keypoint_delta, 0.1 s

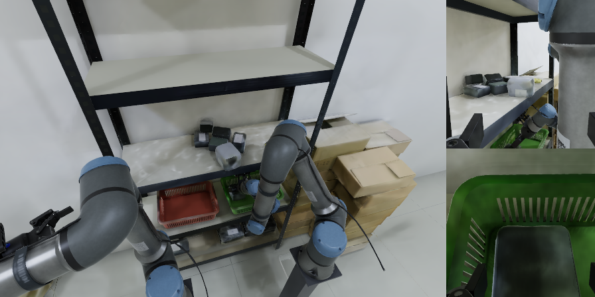R 100 1062 883, -19 76 63, 96 0 29, 87. L -420 580 364, 77 -7 64, 64 0 -77, 88. Camera 729, 0 65 76, 100 -1 0

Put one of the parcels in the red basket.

R503481489496500499505500502 L500500500500500500500500500
